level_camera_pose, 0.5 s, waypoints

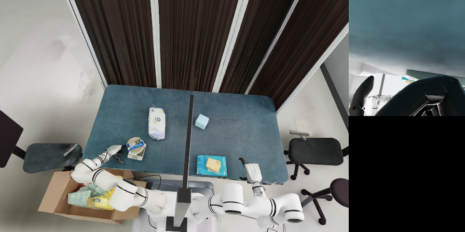R 416 1222 395, -60 72 36, -8 -50 86, 101, tips -37 70 136, -50 155 140, -42 81 86, -56 78 70, -70 82 52. L -310 1358 518, 82 53 -21, 16 14 98, 99, tips 18 68 139, 32 154 146, 30 83 81, 46 89 70, 65 85 63. Camera 1376, 1 85 53, 100 -2 0
R604805349440572536492450586101t500500500i500500500m500500500r500500500l500500500 L422839379582553479516514598099t500500500i500500500m500500500r500500500l500500500

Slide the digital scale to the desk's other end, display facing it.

R604802355437566541504450587100 L421839384578560481519506598086t500505498i501494501
